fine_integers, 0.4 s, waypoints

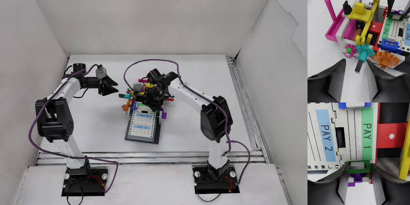R 323 -20 116, 8 43 -90, 99 -16 1, 36. L 407 174 173, 19 -95 -24, -98 -19 -1, 37. Camera -170 -14 946, 53 -1 -85, -1 -100 0
32256,-2011,11630,-21420,-18236,-5003,3614,40747,17386,17285,15452,-12810,12157,3735

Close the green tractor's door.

31872,-2511,14844,-21402,-18244,-4894,3826,40763,17384,17295,15457,-12823,12145,3772
